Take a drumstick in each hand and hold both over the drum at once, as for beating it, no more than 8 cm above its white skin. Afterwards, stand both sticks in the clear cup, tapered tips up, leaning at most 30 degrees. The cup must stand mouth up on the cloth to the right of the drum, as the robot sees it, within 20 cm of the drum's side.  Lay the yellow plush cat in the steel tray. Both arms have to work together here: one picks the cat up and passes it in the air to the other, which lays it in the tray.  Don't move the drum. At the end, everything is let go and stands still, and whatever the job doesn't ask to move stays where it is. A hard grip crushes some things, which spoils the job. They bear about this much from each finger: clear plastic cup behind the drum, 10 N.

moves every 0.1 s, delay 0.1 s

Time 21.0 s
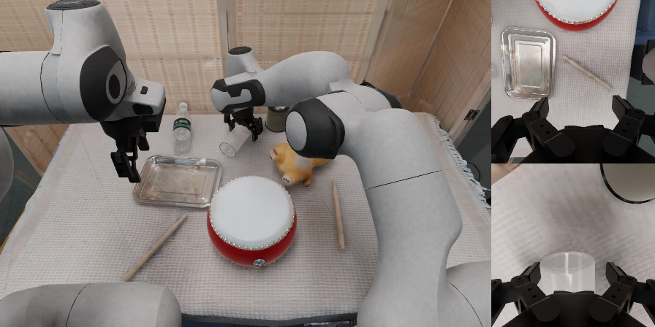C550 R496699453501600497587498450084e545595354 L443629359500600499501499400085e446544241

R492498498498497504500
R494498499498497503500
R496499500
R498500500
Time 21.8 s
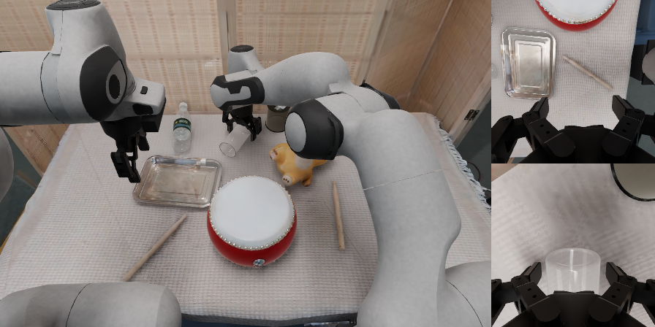C550 R494699453497600495588500453084e545596354 L443629359500600499501499400085e446544241

hold
hold
hold
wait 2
R501499500501501499475
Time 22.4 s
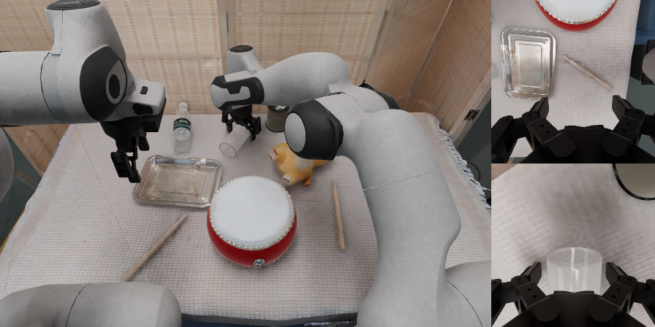C550 R494699453497600495588500453084e545596354 L443629359500600499501499400085e446544241

R501499500501501499475
R501499500500501499476
R500499500500501500490
hold
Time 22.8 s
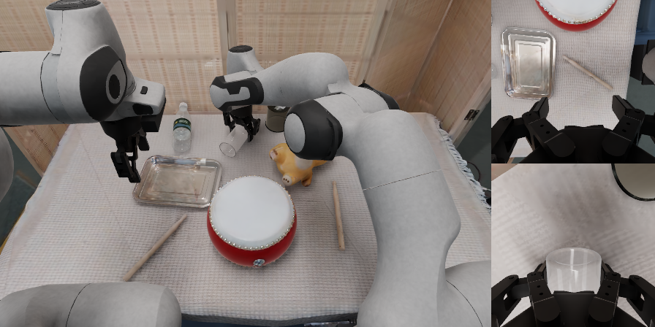C550 R494699453498600495588500453060e544596354 L443629359500600499501499400085e446544241

hold
hold
hold
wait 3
R499498496
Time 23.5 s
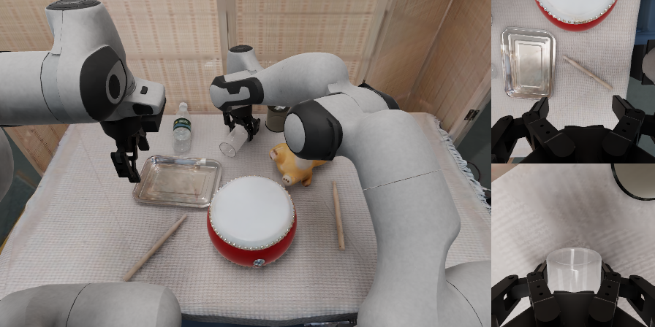C550 R494699453498600495588500452060e544595353 L443629359500600499501499400085e446544241

R497496493
R492496485
R488497477
R486498470
R485498467
R486498465
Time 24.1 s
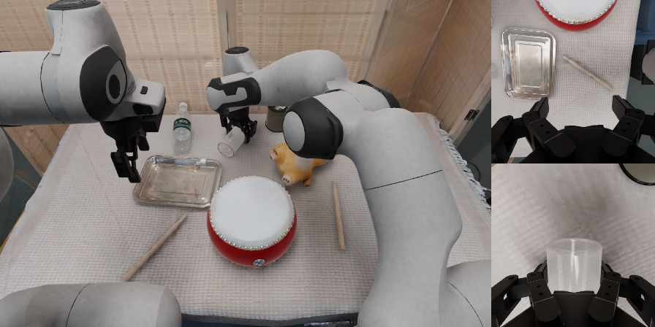C550 R490699448498600495588499452060e543592352 L443629359500600499501499400085e446544241

R487498465
R489499469
R492500474
R495499480
